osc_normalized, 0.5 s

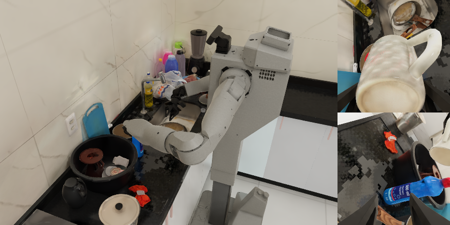R 396 25 394, -3 93 -37, 58 32 75, 39. L 460 298 482, 20 -76 -62, -82 22 -53, 73. Camera -195 1475 1504, 31 -76 -56, -93 -38 0

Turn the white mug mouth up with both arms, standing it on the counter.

[-0.123, -0.008, 0.047, 0.276, 0.031, -0.005, 0.11, -0.218, -0.270, -0.055, -0.275, -0.114, -0.110, 0.31]
